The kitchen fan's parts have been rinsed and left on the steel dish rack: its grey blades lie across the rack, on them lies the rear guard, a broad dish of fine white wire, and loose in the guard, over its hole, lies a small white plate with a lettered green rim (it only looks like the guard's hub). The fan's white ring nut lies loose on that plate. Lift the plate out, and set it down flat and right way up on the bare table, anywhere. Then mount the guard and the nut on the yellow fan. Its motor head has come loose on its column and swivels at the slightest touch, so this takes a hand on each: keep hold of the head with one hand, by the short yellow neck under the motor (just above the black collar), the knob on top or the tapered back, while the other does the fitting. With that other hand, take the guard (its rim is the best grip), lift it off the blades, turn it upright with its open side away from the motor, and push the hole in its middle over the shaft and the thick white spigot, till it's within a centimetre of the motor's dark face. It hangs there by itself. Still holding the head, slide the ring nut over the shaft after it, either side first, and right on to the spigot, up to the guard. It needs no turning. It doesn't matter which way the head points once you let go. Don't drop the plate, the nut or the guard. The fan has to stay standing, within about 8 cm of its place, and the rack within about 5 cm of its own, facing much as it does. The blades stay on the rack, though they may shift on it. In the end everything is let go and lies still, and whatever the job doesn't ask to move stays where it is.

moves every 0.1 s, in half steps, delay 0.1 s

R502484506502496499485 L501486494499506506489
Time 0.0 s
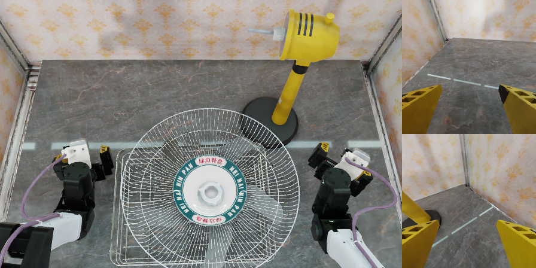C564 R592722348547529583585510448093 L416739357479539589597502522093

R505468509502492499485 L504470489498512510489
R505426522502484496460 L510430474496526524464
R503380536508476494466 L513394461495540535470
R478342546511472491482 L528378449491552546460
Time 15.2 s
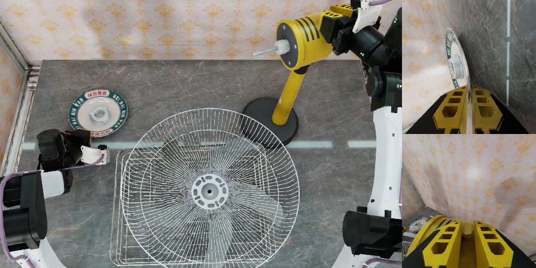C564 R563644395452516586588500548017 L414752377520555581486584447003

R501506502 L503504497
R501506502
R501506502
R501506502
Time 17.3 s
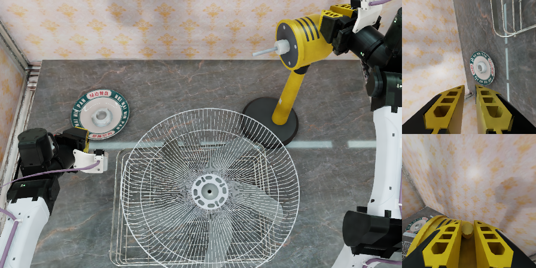C564 R563644395452516586588500548017 L427712356527556578486583445015

R500506500 L570450358447492502500
R501506502 L574470347449494508500
R500506500 L571480340452496513500
R500506500 L567492335455496518500
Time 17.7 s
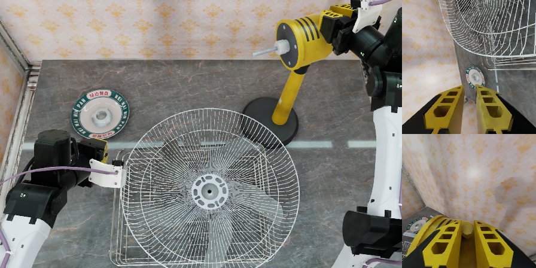C564 R563644395452516586588500548017 L444701339532568565483572433015

R501506502 L559496334459496523500
R500506500 L544502338465496526500
R500506500 L532502345470496527500
R500506500 L515502354476494527507
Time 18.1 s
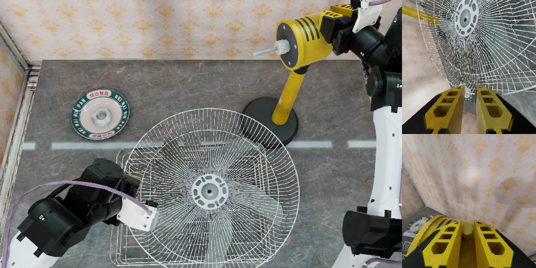C564 R563644395452516586588500548017 L464700313535581547468557425015

R501506502 L507504363481496528507
R500506500 L499506378486496530508
R500506500 L493506393490496529500
R500506500 L484500417496492524505
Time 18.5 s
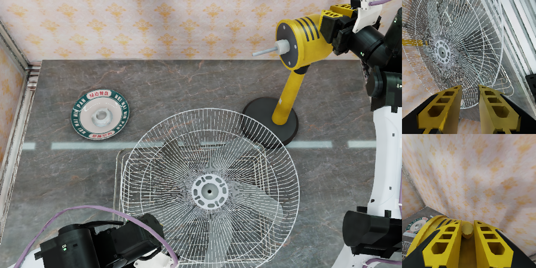C564 R563644395452516586588500548017 L474701289532589533454545424025

R500506500 L481498435498492520500
R500506500 L474492462503490516500
R501506502 L472488481506490513500
R501506502 L470486498507490512500
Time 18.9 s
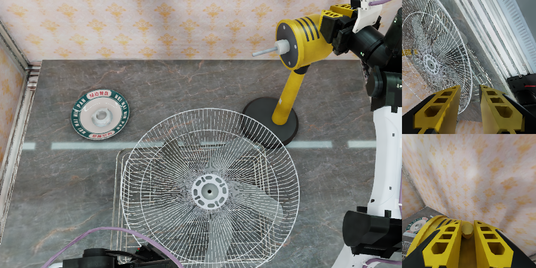C564 R563644395452516586588500548017 L477703276527592527448538423028

R501506502 L468486508509490511500
R500506500 L469486512509492508500
R500506500 L469486512509494508500
R500506500 L470486511509494508500
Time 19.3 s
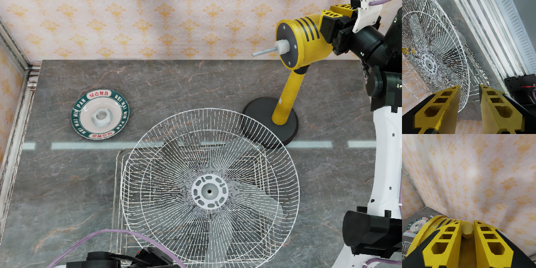C564 R563644395452516586588500548017 L477703275526593527450537422028

R501506502 L468486511510496510500
R500506500 L472486510509496508500
R500506500 L477492506506498508500
R500506500 L481496505504498505500
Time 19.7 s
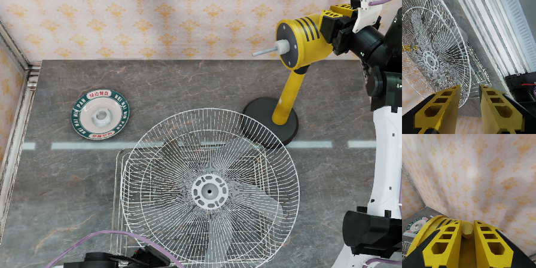C564 R563644395452516586588500548017 L475701276524592530451538422028

R500506500 L488498502
R500506500 L494498499
R500506500
R500506500
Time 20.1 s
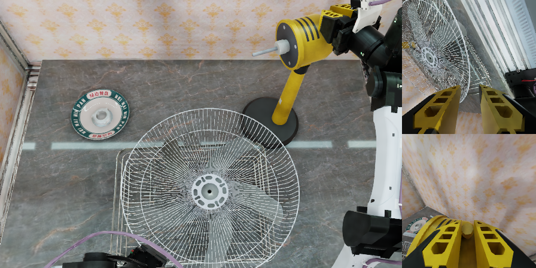C564 R563644395452516586588500548017 L473701276521592532450538422028

R501506502
R501506502
R500506500
R500506500
R501506502 L507518505
R500506500 L510536510
R501506502 L514552514
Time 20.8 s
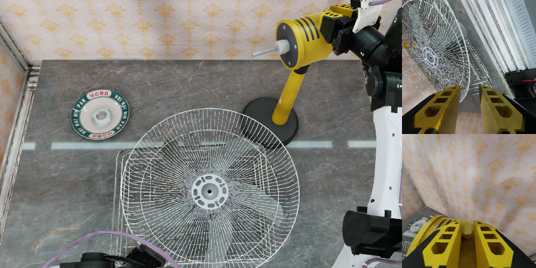C564 R563644395452516586588500548017 L473701276522592532451539422028

R500506500 L519560518
R500506500 L524556520
R501506502 L527552517
R500506500 L524546514497504497500
